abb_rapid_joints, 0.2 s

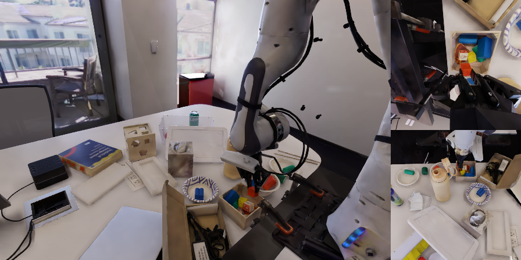R joints 17 30 -14 -154 17 169 75, 316 -31 95, -22 -5 -97, 98 0 -22, 28. Camera 36 535 641, 66 -59 -46, -66 -75 4
MoveAbsJ [17.2,29.5,-14.2,-153.9,17.0,169.0,75.4], vmax, fine, tool0;
g_MoveTo 28.2;

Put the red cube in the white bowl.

MoveAbsJ [28.9,16.2,-29.5,-162.8,8.5,168.6,79.2], vmax, fine, tool0;
g_MoveTo 0.2;
